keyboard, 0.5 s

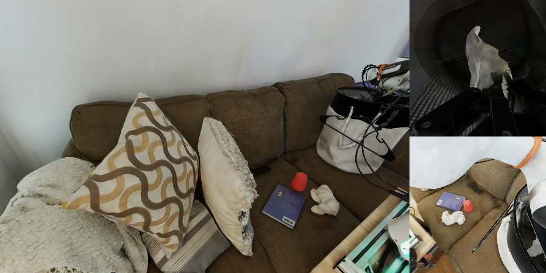R 1008 543 1025, 2 100 3, -98 1 18, 9. Camera 881, 3 58 81, 100 -6 0

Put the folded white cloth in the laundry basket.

> d4 f35 s2 x5
